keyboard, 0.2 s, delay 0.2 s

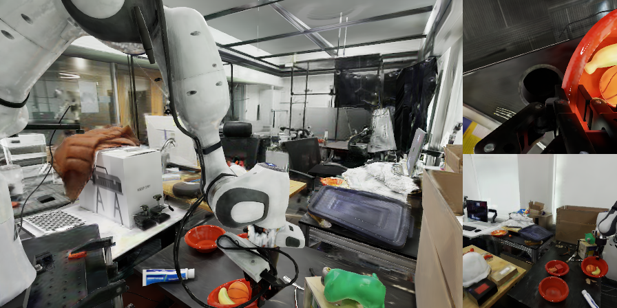R 67 469 480, -8 100 -2, -61 -3 79, 17. Camera 577, 0 20 98, 100 0 0

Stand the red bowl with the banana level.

> d3 f15 s6 i6 j3 x17
